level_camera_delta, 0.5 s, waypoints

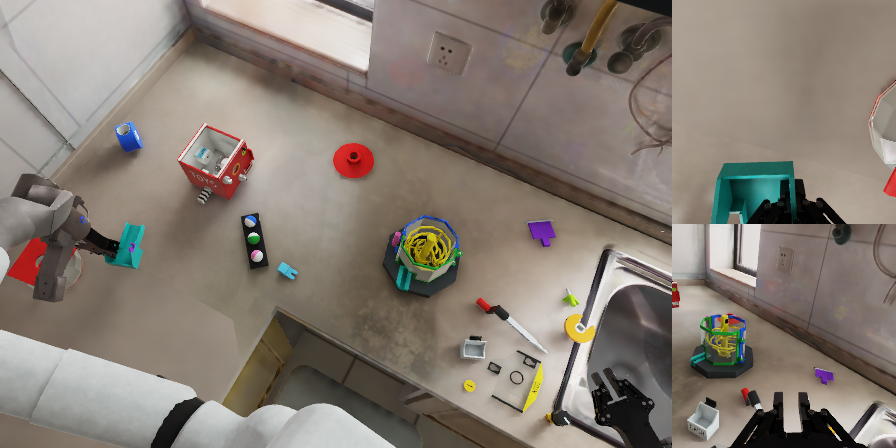R 455 812 77, -29 12 95, 94 -14 30, 14. L -503 954 351, 3 100 1, -99 3 16, 4. Camera 1024, 0 91 41, 100 0 0

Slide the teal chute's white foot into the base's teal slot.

R500500500 L671472511513493455496
